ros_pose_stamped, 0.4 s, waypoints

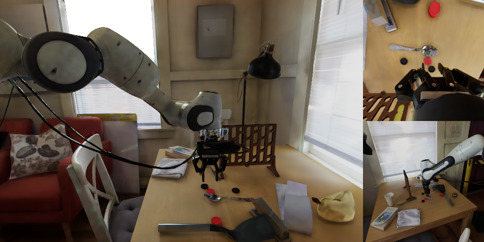R 744 -122 68, 2 0 -100, -72 69 -1, 49. Camera 187 -515 458, 70 68 -22, 69 -72 -3
pose: {position: {x: 0.7437, y: -0.1221, z: 0.0682}, orientation: {x: -0.391, y: 0.920, z: -0.002, w: 0.008}}
gripper: {position: 0.0491}

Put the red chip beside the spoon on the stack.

pose: {position: {x: 0.7527, y: -0.1208, z: 0.0366}, orientation: {x: -0.383, y: 0.924, z: 0.000, w: -0.002}}
gripper: {position: 0.0486}
